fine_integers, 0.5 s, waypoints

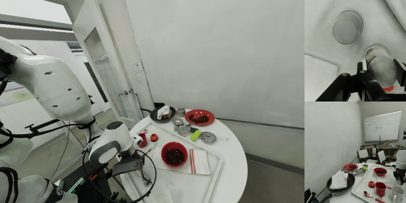R 352 -82 53, 1 1 -100, -77 64 0, 38. Camera 304 -470 592, 55 74 -38, 71 -66 -25
35210,-8187,5349,-13235,28351,61,3775

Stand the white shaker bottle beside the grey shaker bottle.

35381,-8080,5241,-13108,28384,23,0
